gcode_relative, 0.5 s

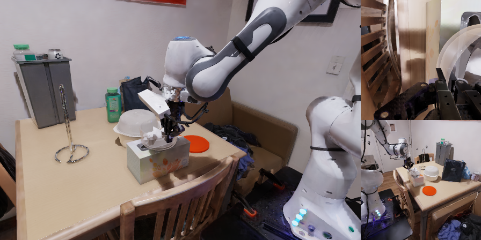R 435 238 173, 14 -1 -99, 99 -9 14, 9. Camera -62 634 545, 67 -61 -42, -64 -76 7

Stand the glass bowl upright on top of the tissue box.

G91 G1 X1.1 Y0.0 Z1.3 A0.0 B-0.1 C0.0 S33.9
